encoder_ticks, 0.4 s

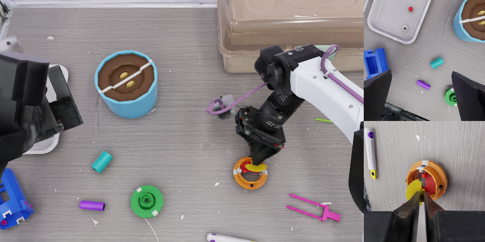R joints 22 121 94 -76 -36 -64, 284 -112 65, -39 49 -78, 89 -2 -45, 8. L joints -17 70 79 -64 -27 -32, 281 284 257, 63 28 -73, 40 -92 -1, 90. Camera 0 8 856, 42 4 -90, 2 -100 -4
2296,3426,3115,1188,1638,1316,8,1854,2849,2949,1324,1738,1688,90

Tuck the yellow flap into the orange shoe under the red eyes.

2302,3429,3102,1180,1610,1308,1,1854,2849,2949,1324,1738,1688,90
